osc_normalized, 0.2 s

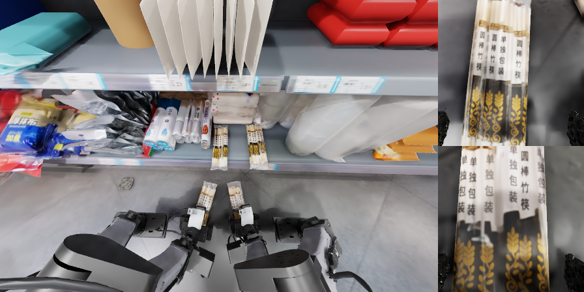R 41 -108 23, 56 10 -82, 18 -98 0, 93. L 28 92 82, 56 -15 -82, -18 -98 5, 93. Camera 36 5 740, 50 2 -87, 3 -100 0

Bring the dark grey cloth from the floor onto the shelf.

[-0.001, 0.001, 0.067, 0.000, 0.000, 0.000, -0.99, 0.120, -0.012, 0.115, 0.042, 0.020, -0.007, -0.99]
